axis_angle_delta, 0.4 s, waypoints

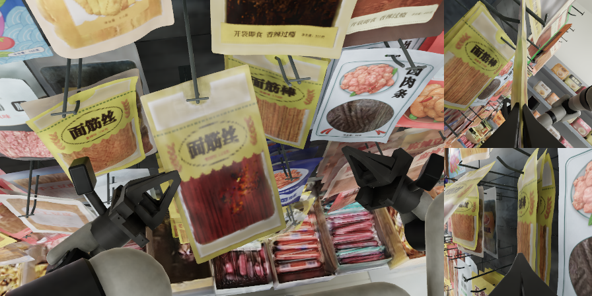R 283 -178 1123, 63 69 35, 74 -68 0, 0. L 260 111 1183, 41 -85 34, -71 -6 70, 2. Camera 19 85 1689, 48 -9 -87, -18 -98 0

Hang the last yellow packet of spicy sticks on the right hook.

right position: 0.1 0.0 0.2; rotation: -0.20 -0.21 0.96 0.3
left position: 1.3 0.0 -0.6; rotation: 0.31 -0.95 -0.04 1.7; gripper: 0.0
